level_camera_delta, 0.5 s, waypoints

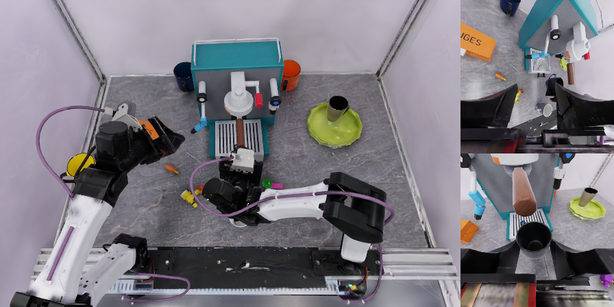R 18 811 431, 17 13 98, 98 2 -18, 65. L -186 698 430, 35 47 81, 82 -58 -2, 84. Camera 952, -2 87 49, 100 2 0

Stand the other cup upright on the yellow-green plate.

R606480499503479501459 L500500500500500500500
